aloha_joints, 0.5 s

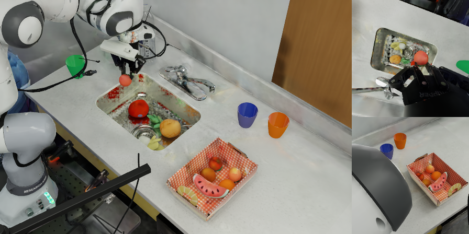R joints 50 10 -44 -124 9 123 -17, 506 64 150, -16 -1 -99, -29 96 4, 31. Camera -265 -872 1288, 49 44 -75, 67 -74 0
[0.868, 0.180, -0.767, -2.166, 0.164, 2.140, -0.296, 0.35]

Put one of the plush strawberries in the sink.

[0.768, 0.558, -0.600, -2.154, 0.522, 2.358, -0.645, 0.00]
